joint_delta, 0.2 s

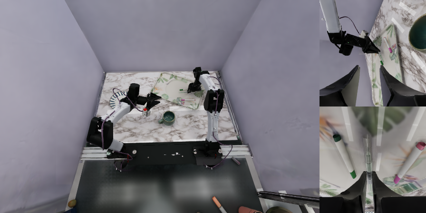R joints 4 139 124 -67 1 91, 502 -235 43, 12 1 -99, -99 -6 -12, 9. L joints -24 84 54 -2 72 99, 299 36 225, -11 -98 -18, -36 21 -91, 37. Camera -160 42 959, 49 -1 -87, -2 -100 0

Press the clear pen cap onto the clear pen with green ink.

R500523509473494509491 L501501502498507501501
